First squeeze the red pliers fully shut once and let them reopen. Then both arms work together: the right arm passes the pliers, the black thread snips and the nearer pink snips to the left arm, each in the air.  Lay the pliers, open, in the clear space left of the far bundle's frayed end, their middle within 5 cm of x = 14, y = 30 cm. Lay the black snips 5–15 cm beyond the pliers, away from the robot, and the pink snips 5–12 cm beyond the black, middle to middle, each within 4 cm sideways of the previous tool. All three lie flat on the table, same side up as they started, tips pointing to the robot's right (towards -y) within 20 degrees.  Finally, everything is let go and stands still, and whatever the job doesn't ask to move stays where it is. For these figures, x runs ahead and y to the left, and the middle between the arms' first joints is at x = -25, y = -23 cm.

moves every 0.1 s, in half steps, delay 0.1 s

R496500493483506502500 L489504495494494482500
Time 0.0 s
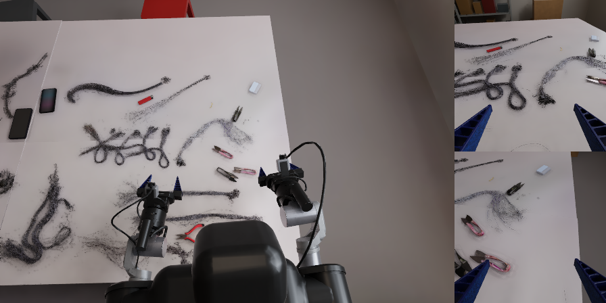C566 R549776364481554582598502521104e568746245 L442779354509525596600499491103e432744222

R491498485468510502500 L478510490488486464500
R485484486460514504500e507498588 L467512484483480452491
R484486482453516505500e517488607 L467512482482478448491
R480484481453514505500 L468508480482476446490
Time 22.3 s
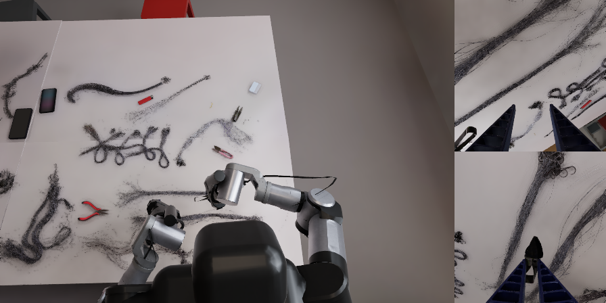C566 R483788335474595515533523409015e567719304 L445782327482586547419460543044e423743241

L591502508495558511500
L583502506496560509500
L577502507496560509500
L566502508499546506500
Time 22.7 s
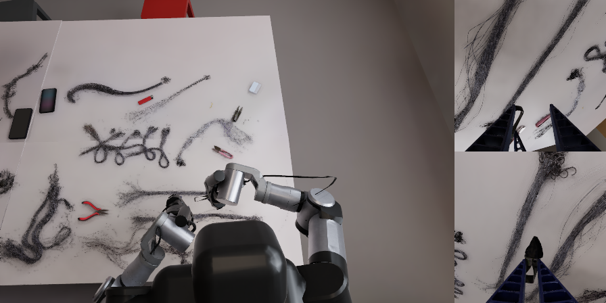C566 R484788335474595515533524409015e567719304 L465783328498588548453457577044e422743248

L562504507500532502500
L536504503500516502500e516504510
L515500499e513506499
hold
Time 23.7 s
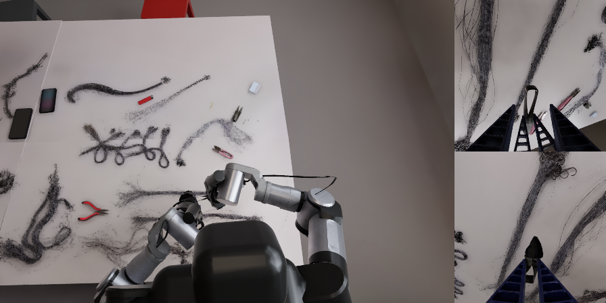C566 R484788335474595515533524409015e567719304 L475787332504587549465455582044e424743252

L509534515
L504518509500500500460
L503506503500500500460
L504500501500502500470
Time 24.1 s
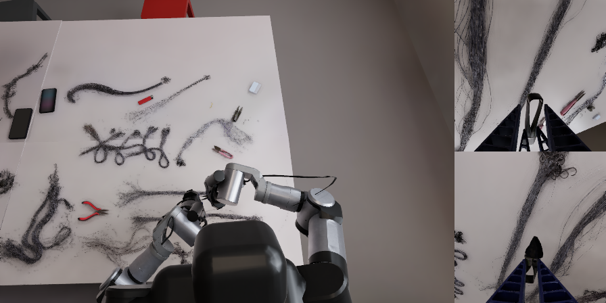C566 R484788335474595515533524409015e567719304 L476791333503587549465455582018e426743252

L504500499500502500483
L504500499500500500483
L502500499500500500483
hold
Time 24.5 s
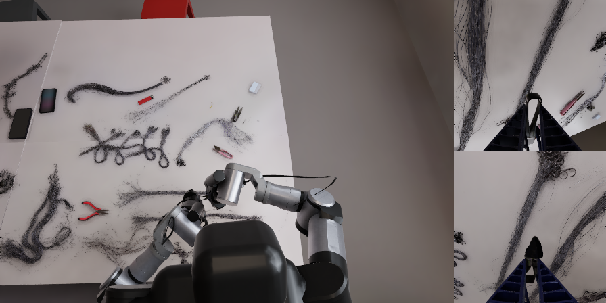C566 R484788335474595515533523409015e567719304 L476791333503587549465455582018e426744253

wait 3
R498498500500500500523
R498498500500500500523
R500500500500500500518
L497498503
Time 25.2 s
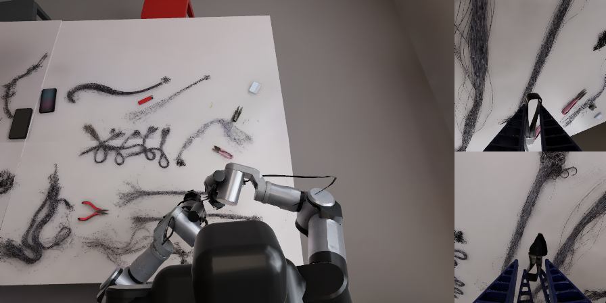C566 R483788335474595515533524409037e567719304 L476791333504587549465456583018e426744253

L497500503
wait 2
R511480499
R521458497
R552468529494514499500 L460496496
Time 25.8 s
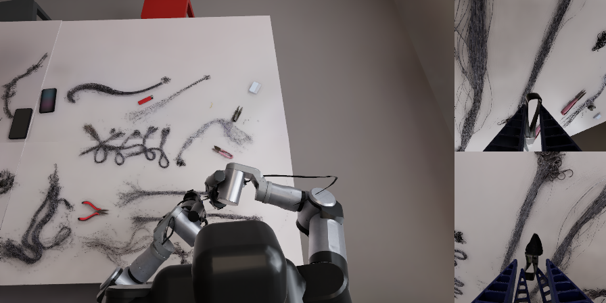C566 R485786335474596515533523409037e569718304 L476791333504587549465455582018e425743252

R579492557490526498500 L422492491
R599508576488532497500 L385492492495502503490
R600512572488530499500 L377490496493506504490
R601516576488530497500e525498492 L367486506496504507490e435462472
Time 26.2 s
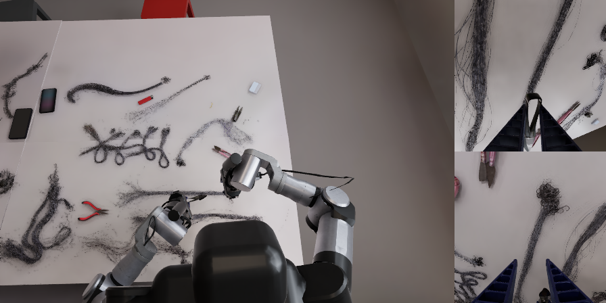C566 R503785347478597512516515402037e576715304 L456789332504589546468458585018e413738247

R599520574488530497500e512500495 L369488507496504507490e446462470
R596528571485534501506 L368492509495502505490
R598532572485536501506 L365494512494502507490
R575534556485536501500 L365496512494502507490
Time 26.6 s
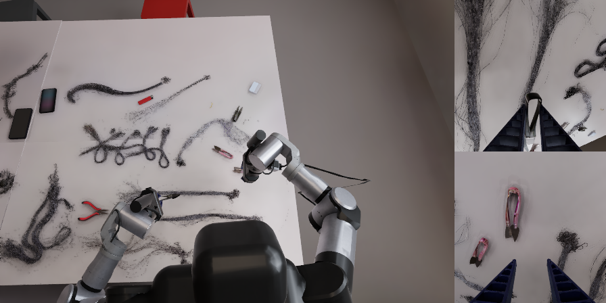C566 R523790362482598507493506400042e578714304 L431787334502590543473459587018e400729244

R545534536487536503500 L367498512494502507490
R515520514491520502500 L364502516494502507490
R507504506498506501500 L366504516494502507490e477470511
R496496501 L366506518494504507490e485476521
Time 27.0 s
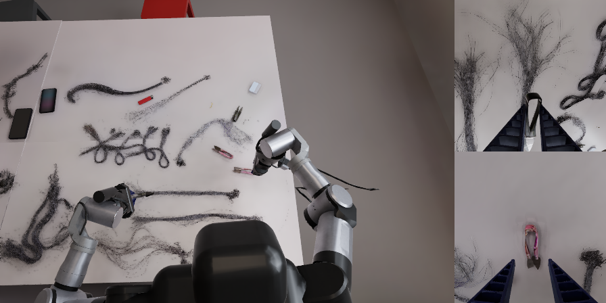C566 R530795366482598504478500402042e575713306 L408787337500592540477461589018e393720244

L369508521494504507490
L369516523494504509490
L371522522491504510490
L387540517491506510490
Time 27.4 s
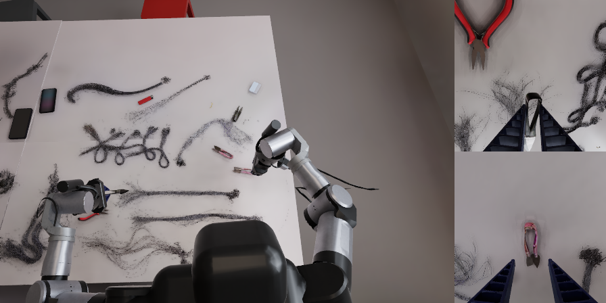C566 R529794366481598504479500402042e575713306 L378791342496594535485465592018e391716253

L399550518491506510490
L434564510495502505490
L460564511
L483556502
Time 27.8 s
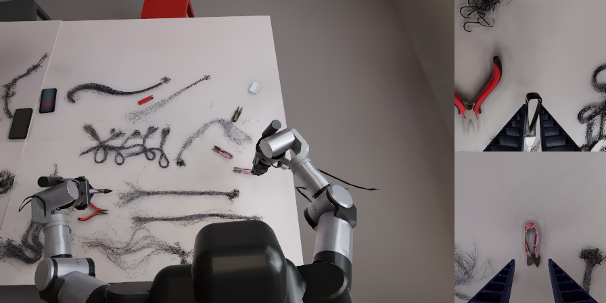C566 R529794366481598504478500402042e575713306 L363802345493594533491467594018e395715266

L493538502
L498518500
L500506498
hold
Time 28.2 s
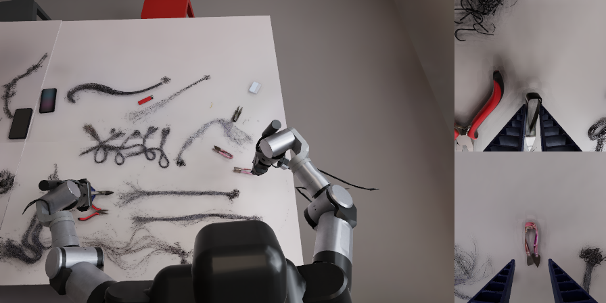C566 R529794366481598504478500402042e575714306 L363807345493594532489467594018e398716272

hold
R498536500 L498498500498500500517
R498572501500502500500 L498494500498500500517
R501574494 L500496500500500500514
R505556495
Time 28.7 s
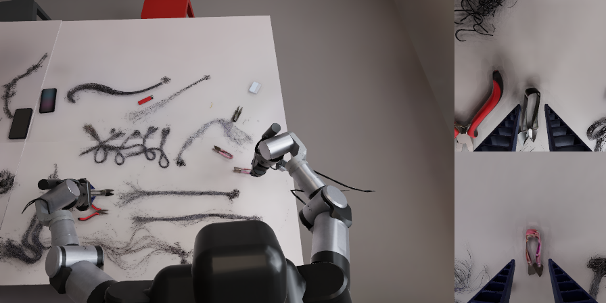C566 R528804367480598505478500403042e571715306 L363806346493594532489467594034e397715270

R502530499499500498488 L501466488
R500514498499500498488 L502430482
R498504500500500498462 L501418486
R499502498500500500468 L504426491
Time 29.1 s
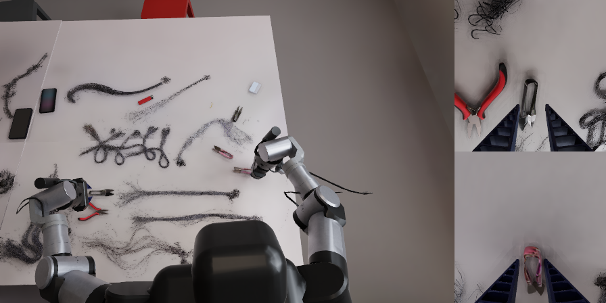C566 R529808367481598504477500403020e568716306 L363795343493595532489468594034e393714264

R499502498500500500480 L501456496
R500502498500500500481 L500486498
R502502499500500500481 L501502496
hold
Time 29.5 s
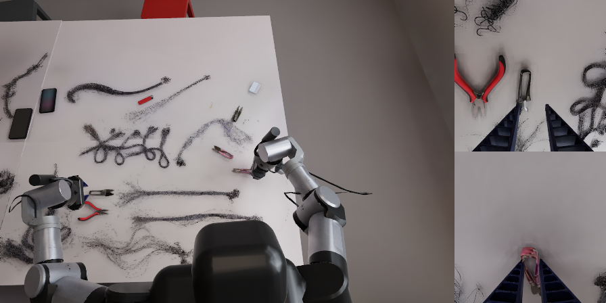C566 R528808367481598505477500403019e568716305 L363790343493594532489467594034e390711260

hold
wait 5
R497480495501492496490 L537486493496492491500
R492458492503486495490 L574472483494486482500
R478450490508472494490 L601470482495486480500
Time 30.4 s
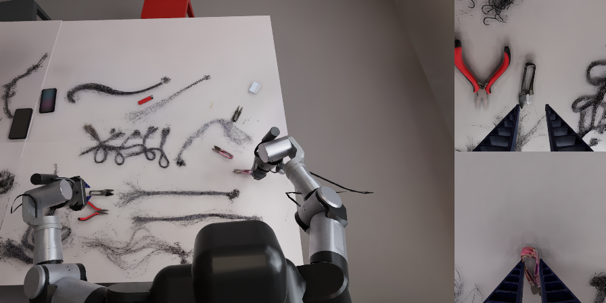C566 R529806366483598504480500402019e570716305 L368788341496595530483470594034e390712259

R471456485513458491490 L615474477495484480500
R463460476515454491490 L625480479497486481505
R454460470515454491490 L627486480499488481505
R446464460515454491490 L629490480499488481500
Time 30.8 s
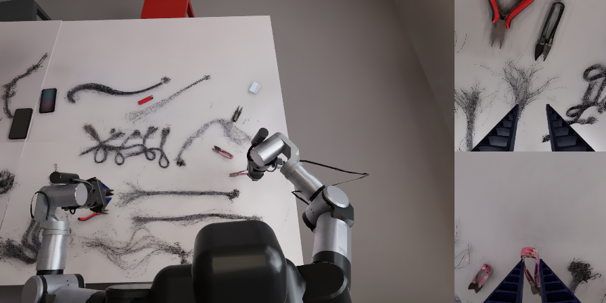C566 R523796361488599509511510401019e574715305 L395783337508596527466478591038e390714252

R437466456516452494490 L627490480500486484500
R429468447517452496490 L626492482500488484500
R424472442517454498490 L629496480500488484500
R419476437516458500490e483520492 L630498483502488484500e538550489
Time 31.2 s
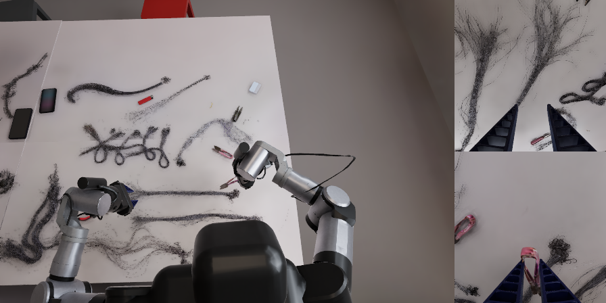C566 R510790351487598516542520412019e574716304 L420781333517595528453483587038e394721249

R417480436515460499490e473524491 L630498483502488482500e546554491
R424484442510468500490 L630498483502486482506
R439488454510474500490 L628498484502486482506
R467492475506486501490 L632500483503486480505
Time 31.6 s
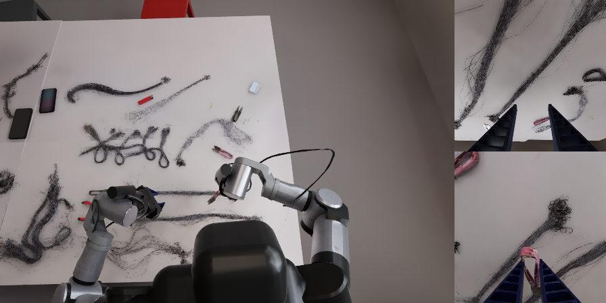C566 R496788340484596522561527426019e571718303 L446781330525591532442488580044e404731247

R486494490 L629502485505484481500
R496496501 L633502488505482479500
R496496501 L632502490506480477500
R496496501 L613502491507484481500e584542476
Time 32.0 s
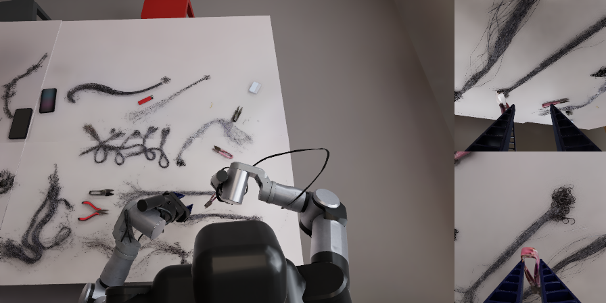C566 R495787339483596522563528427019e570719303 L469782329532587538431494572045e415739245

L595502493503490486500e573530481
L552502496502494492500
L519500499
hold
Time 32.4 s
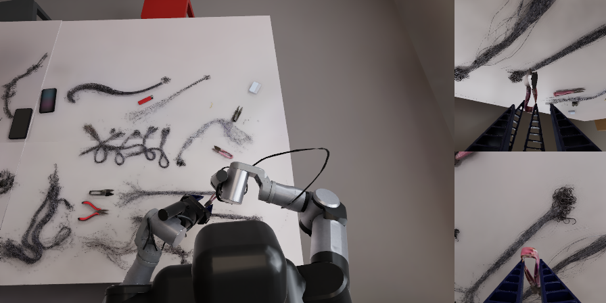C566 R494787339483596522563528427019e570719303 L484782328536583543426497567045e427745242

hold
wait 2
L515518514
L529536526
L527540523
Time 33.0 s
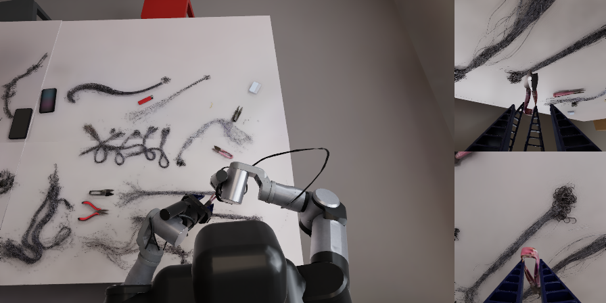C566 R494787339483596522563528427019e570719303 L487785331536583543426498567045e428745243

L518532519e498498524
L508518510500502500460e489496518
L501506504500502502460
L500500502500500502469
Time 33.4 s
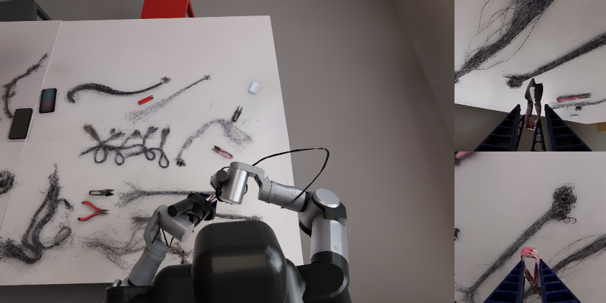C566 R494787339483596522563528427019e570719303 L489789333536583543426498567023e429745245

L500500500500500500487
L500500500500500500487
L500500500500500500487
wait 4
R500500500500500500520
R500500500500500500520
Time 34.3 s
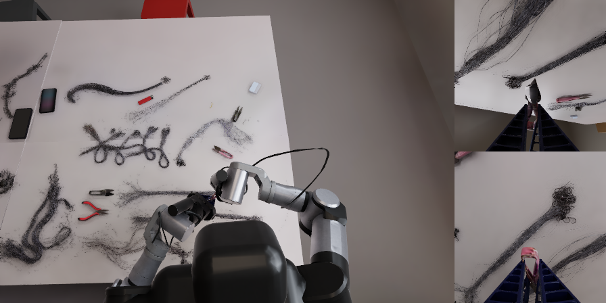C566 R494787339483596522563528427020e570719303 L489790333536583543426498567014e429745246

R500500500500500500517
hold
hold
hold
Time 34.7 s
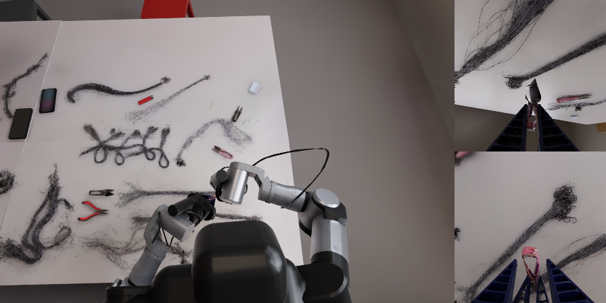C566 R494787339483596522563528427037e571718304 L489790333536583543426498567014e429745246

hold
R509480498
R517458496
R546446522500500500540 L462496495498494500490
R571446544500500500540 L423492487498488500490e456486469
R554468538502502499540 L392492494494466499490
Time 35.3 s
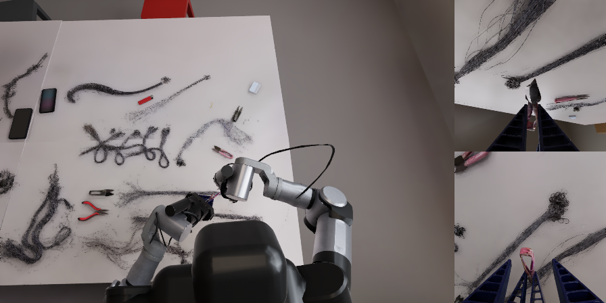C566 R500779341483596521563527427061e574716305 L485789332535583543424499565014e427745244

R516488512502502500533 L390492504492446498490
R499500496500500500520 L383492514493438496490
R502502499500500500508 L380492518491440494490
L370492526491440494490
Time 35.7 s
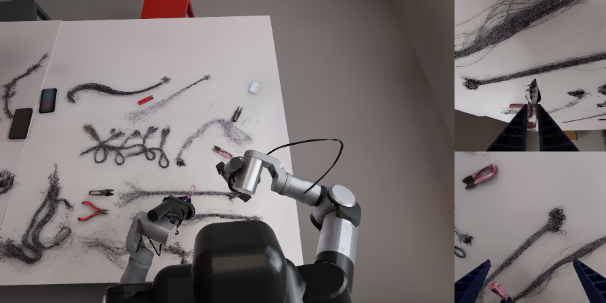C566 R504776344483596522562528427102e578713305 L458787334518586548404504528014e425744238

L371492532493438494490
L370496536493438494490
L373498537494440492490
L373500539496438491490
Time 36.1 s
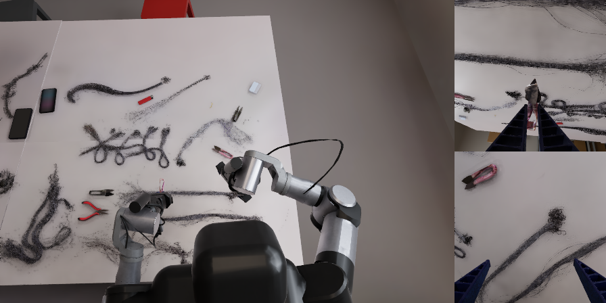C566 R504776344483596522562528427102e579713305 L435786340503587548401509489014e426745241

L377502540496438491490
L383506539496440491490
L389506541499440489490e487486561
L398510537500438490490e487482561
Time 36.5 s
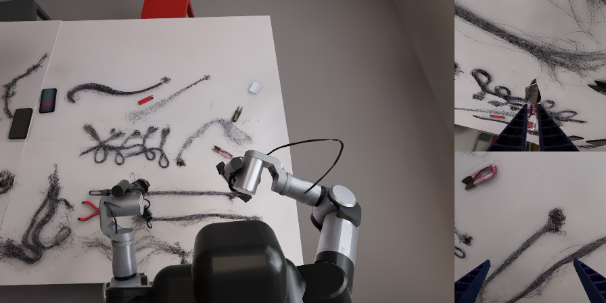C566 R505776344483596522562528427102e579713305 L408787348487589543420516443014e427743254

L401512535500440492490
L414516532502440490490
L418518531504440491490
L434524527505440489490
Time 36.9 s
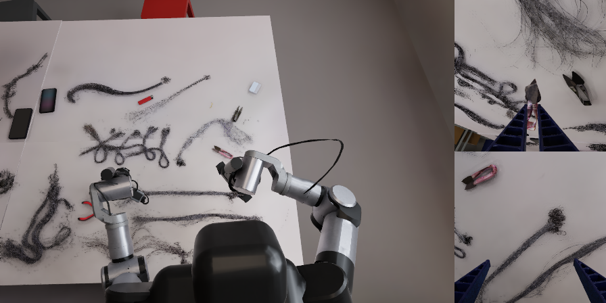C566 R505776344483596522562528427102e579713305 L389790355474590536454521414014e427739267

L441526522505440489490
L454528518504444491490e540472572
L461530515506446493490e573462586
L475550518504468491490
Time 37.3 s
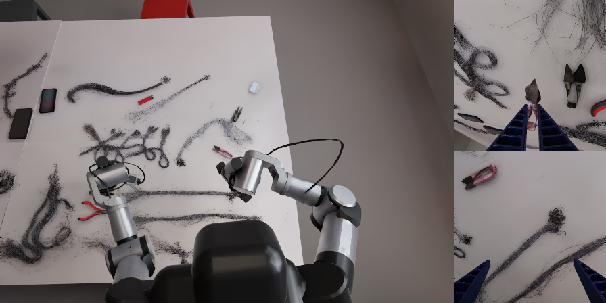C566 R505776344483596522562528427102e579713305 L377795359464589527494527404014e431733279

L479568519502490492490
L478560505
L500548502
L502524500
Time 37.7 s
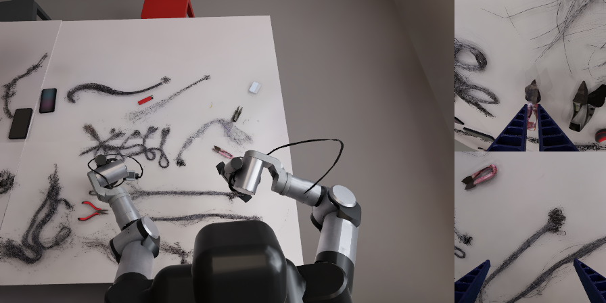C566 R505776344483596522562528427102e579713305 L374806362466590526499527404014e433728287

L500508500
hold
hold
hold
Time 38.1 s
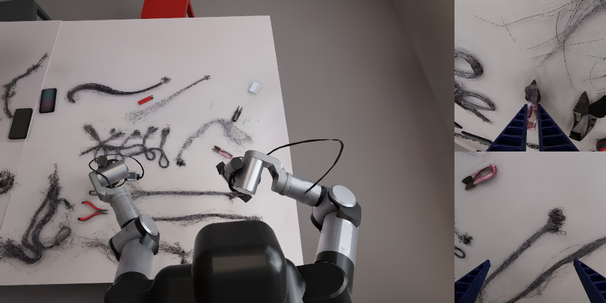C566 R505776344483596522562528427102e579713305 L374807362466590526499527404014e433727288

hold
L498498500500500500517
L500496500500500500517
L510456492500508500519
L523418483500518500507
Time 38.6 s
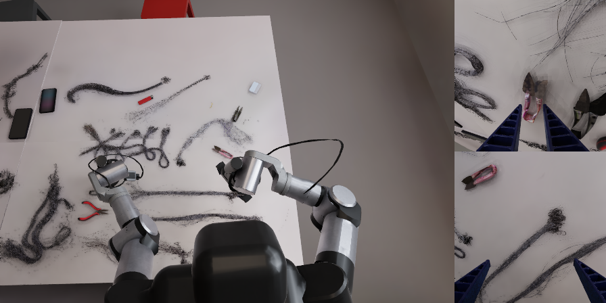C566 R505776344483596522562528427102e579713305 L374805361467591526498527404030e434727288

L516400483502520500529e549526483
L509404488503520503526e529512491
L507444496504510501515
L500482498
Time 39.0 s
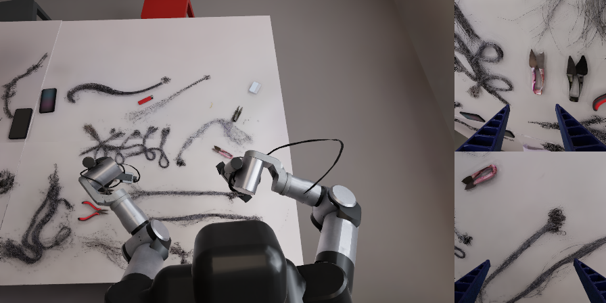C566 R505776344483596522562528427102e579713305 L378788359470590531484528405059e441732285

L503504497
L502504499
L502504499
L502502499
L502502499
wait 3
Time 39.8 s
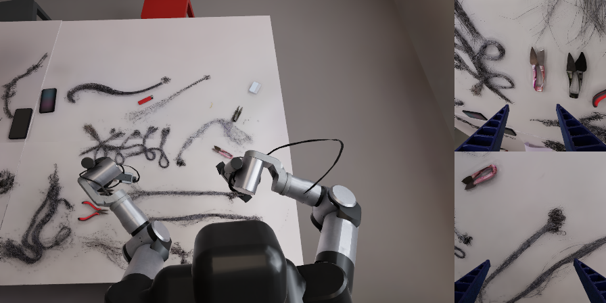C566 R505776344483596522562528427102e579713305 L378787358470590531484528405060e442732285

hold
hold
hold
hold
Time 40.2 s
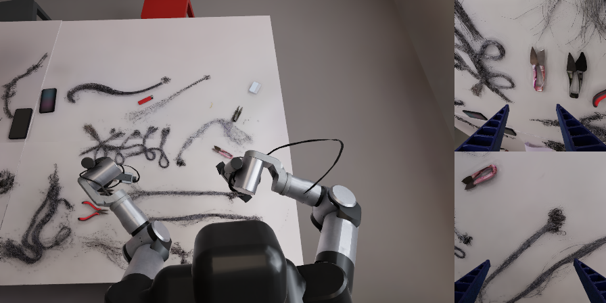C566 R505776344483596522562528427102e579713305 L378787358470590532484528405060e442732285

hold
hold
hold
hold
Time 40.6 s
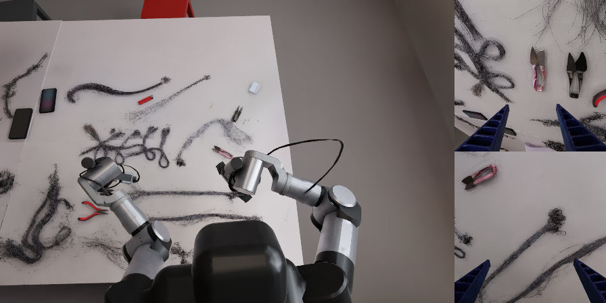C566 R505776344483596522562528427102e579713305 L378787358470590532484528405060e442732285

hold
hold
hold
hold
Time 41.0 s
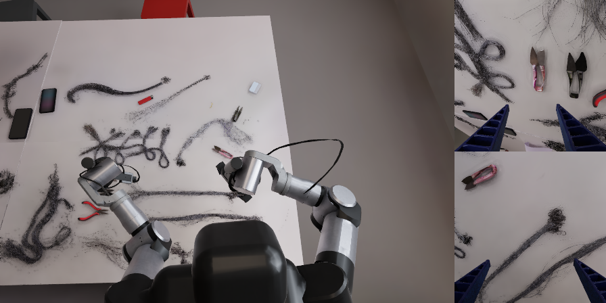C566 R505776344483596522562528427102e579713305 L378787358470590532484528405060e442732285

done
